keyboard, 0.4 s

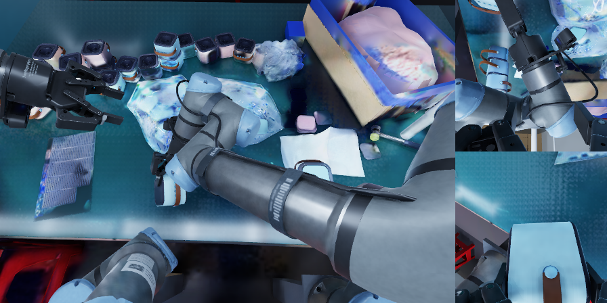R -167 638 217, -38 78 -51, 84 52 17, 71. L -224 377 290, 74 66 13, -18 1 98, 59. Camera 768, -1 89 45, 100 1 0

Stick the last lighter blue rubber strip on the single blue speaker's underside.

R> d21 f5 s21 k3 e1 l8 x17
